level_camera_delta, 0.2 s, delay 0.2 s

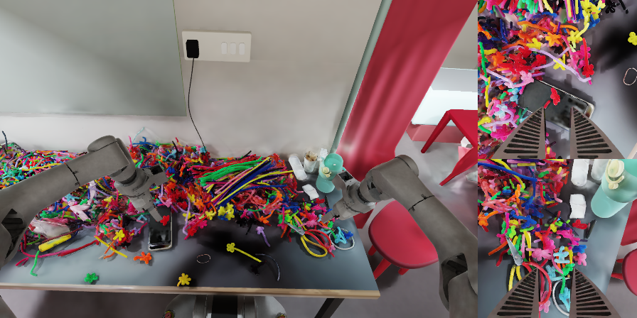R 357 859 595, -11 95 31, 91 -3 42, 52. L -263 846 590, 14 98 16, 57 6 -82, 40. Camera 962, 2 70 72, 100 -3 0

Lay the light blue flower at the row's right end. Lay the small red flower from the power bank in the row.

R502503506498499500499 L503507508496502501499
